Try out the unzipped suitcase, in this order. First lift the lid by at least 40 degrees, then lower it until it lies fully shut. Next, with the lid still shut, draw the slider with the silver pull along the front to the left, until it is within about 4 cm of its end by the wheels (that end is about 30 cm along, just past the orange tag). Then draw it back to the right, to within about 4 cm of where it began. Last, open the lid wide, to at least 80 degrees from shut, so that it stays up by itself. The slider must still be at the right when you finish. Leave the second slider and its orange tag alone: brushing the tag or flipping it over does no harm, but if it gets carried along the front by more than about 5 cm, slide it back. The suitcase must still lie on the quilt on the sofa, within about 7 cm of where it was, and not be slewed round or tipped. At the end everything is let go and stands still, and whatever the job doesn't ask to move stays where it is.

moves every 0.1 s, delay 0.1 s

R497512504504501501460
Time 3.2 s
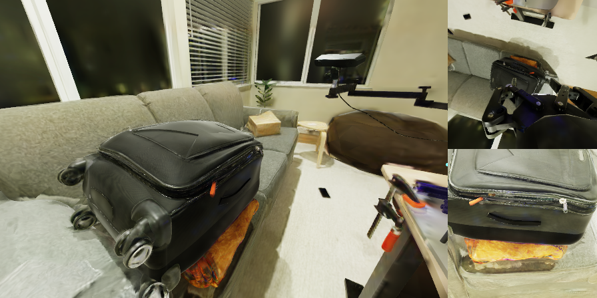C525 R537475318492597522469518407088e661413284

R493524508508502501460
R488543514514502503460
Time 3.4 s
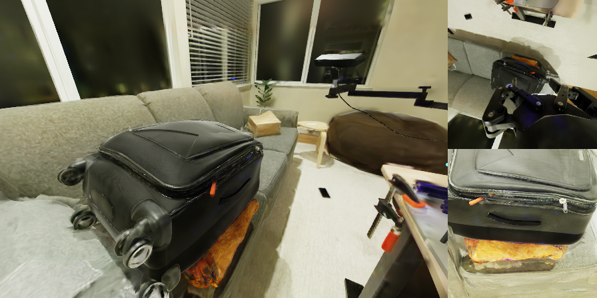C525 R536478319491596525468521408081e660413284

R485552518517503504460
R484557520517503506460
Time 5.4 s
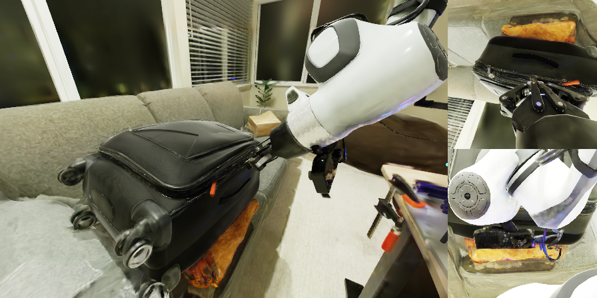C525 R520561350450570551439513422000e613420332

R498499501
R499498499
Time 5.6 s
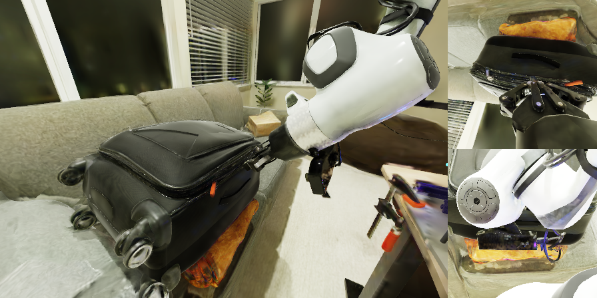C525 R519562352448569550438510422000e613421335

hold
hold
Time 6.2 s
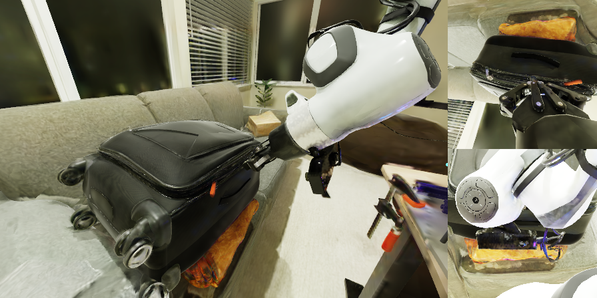C525 R519562352448569550438510422000e613421335

R494502504
R494503504
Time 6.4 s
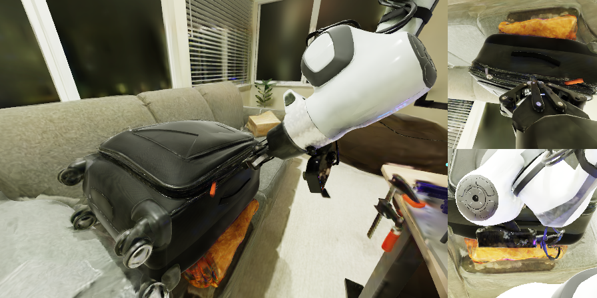C525 R517562352448569550438510422000e612421336

R494502504
R494501503
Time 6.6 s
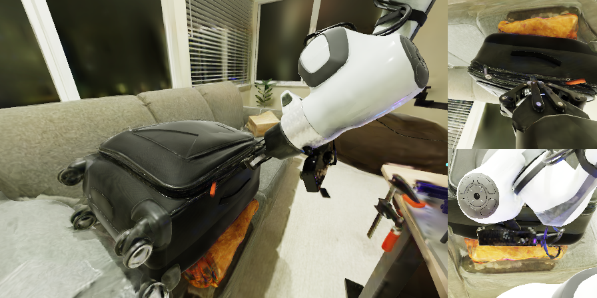C525 R517562353448569550438510422000e612422336

R495501502
R496501502
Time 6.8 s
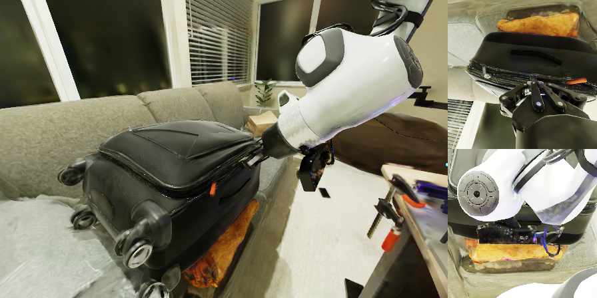C525 R515562354448569550438510422000e612423337

R497502502
R497502502
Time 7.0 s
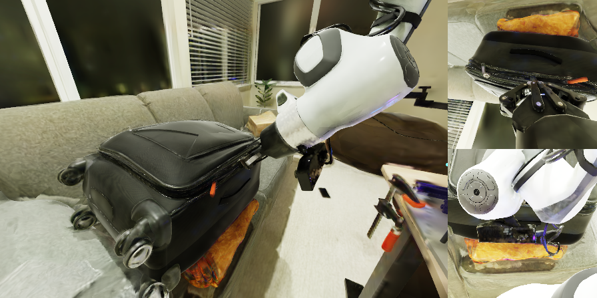C525 R515562354448569550438510422000e611423338

R496501503
R500500500
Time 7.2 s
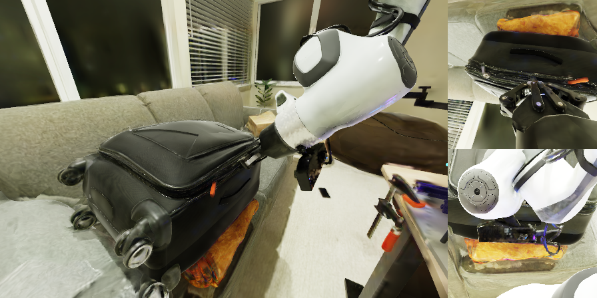C525 R514562354448569550438510422000e611423338

hold
hold
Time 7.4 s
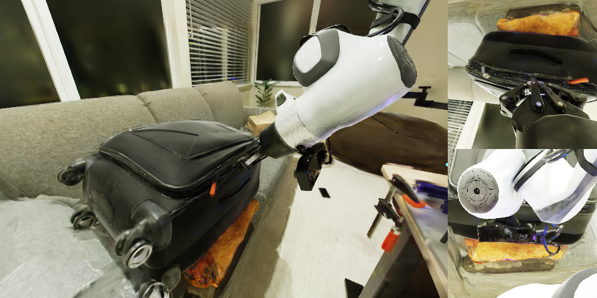C525 R514562354448570550438510422000e611423338

hold
R499496501
R498493502
R498484503
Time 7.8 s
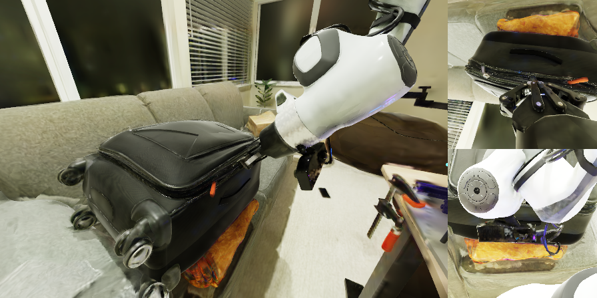C525 R514562354448570550438510422000e611423338

R498478504501501501500
R497468506504501503500
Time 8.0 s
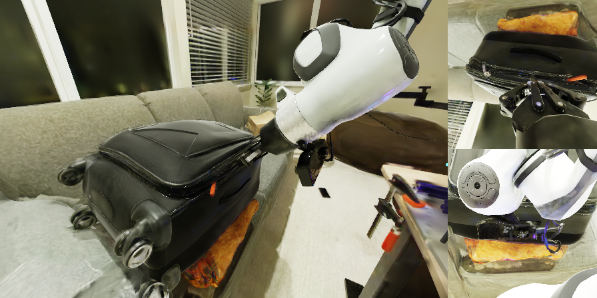C525 R515559354448570549438509422000e613421335

R497464507505501504500
R497456508505502505500
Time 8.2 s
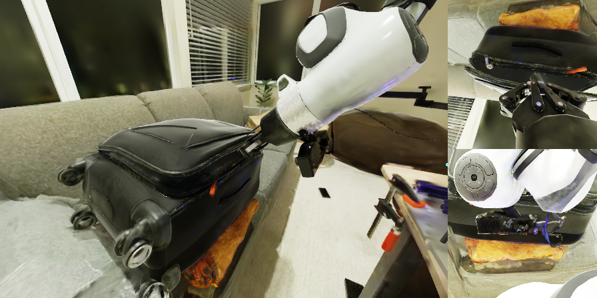C525 R514553355447567552438510423000e615417328

R496450509505502506500
R492447512506502506500
